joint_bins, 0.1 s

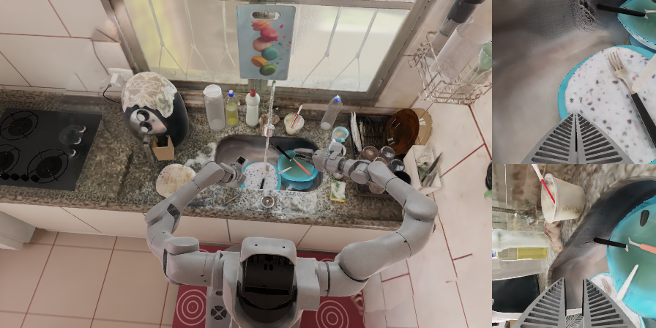R joints 37 -66 -122 -83 159 -31 11, 620 -156 222, 49 71 -49, -28 -41 -87, 25. L joints 18 39 47 -99 -67 62 24, 571 101 54, 45 -23 -87, -51 -86 -4, 0. Camera -115 49 1420, 48 3 -88, 7 -100 1

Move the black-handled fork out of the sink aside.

128 128 128 128 128 128 128 56 125 128 133 129 127 127 135 0
